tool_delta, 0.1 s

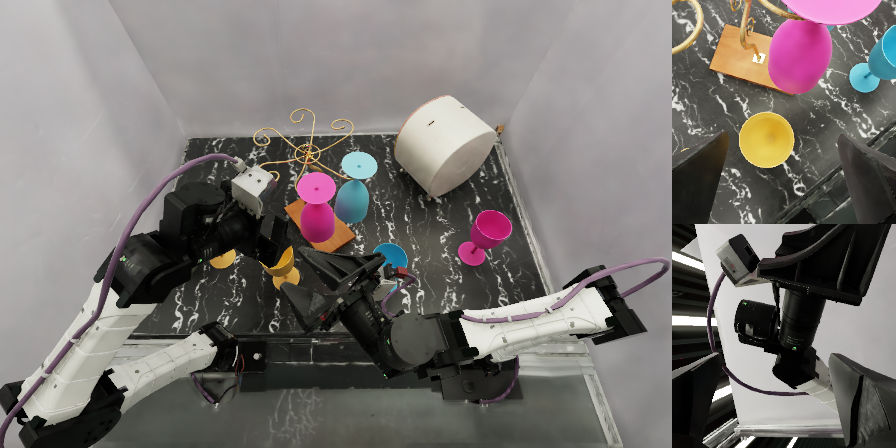R -66 451 186, -63 -8 77, -39 89 -22, 88. L -142 541 315, 51 54 67, 80 0 -60, 88. Camera 852, -2 86 51, 100 3 0

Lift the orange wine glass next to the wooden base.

R500500500 L422488501504489497501
